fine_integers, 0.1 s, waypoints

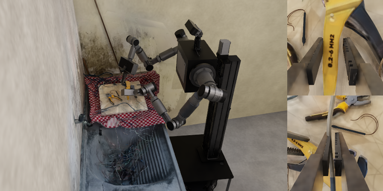R 471 -170 138, 35 23 -91, 54 -84 -1, 5. L 434 -119 71, 27 -78 -57, -96 -18 -21, 21. Camera 497 1559 1202, -9 -82 -56, -99 10 0
47129,-16968,13777,-28294,-8334,-6194,478,43379,-11942,7096,17909,-16705,11375,2093

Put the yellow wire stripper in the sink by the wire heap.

47148,-17004,13737,-28298,-8322,-6214,0,43752,-12347,7020,17779,-16540,11817,0
